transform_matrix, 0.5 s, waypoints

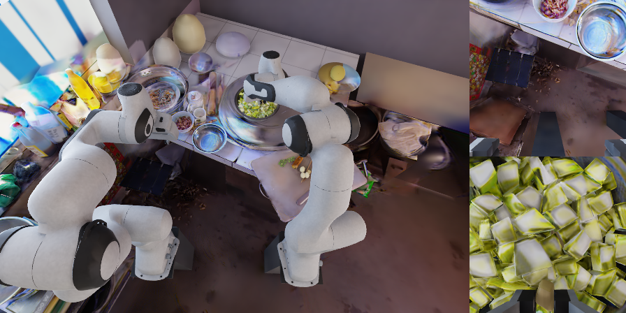R 667 -141 189, -1 1 -100, 31 -95 -1, 13. L 329 304 321, 0 1 -100, -3 -100 -1, 78. Camera -176 -14 1142, 48 0 -88, 4 -100 2
right matrix: 0.949 0.314 -0.010 0.667 0.314 -0.949 0.005 -0.141 -0.008 -0.008 -1.000 0.189; gripper: 0.013
left matrix: 0.999 -0.032 -0.002 0.329 -0.032 -0.999 0.005 0.304 -0.003 -0.005 -1.000 0.321; gripper: 0.078

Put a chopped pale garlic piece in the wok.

right matrix: 0.949 0.314 -0.011 0.666 0.314 -0.949 0.005 -0.141 -0.008 -0.008 -1.000 0.189; gripper: 0.022
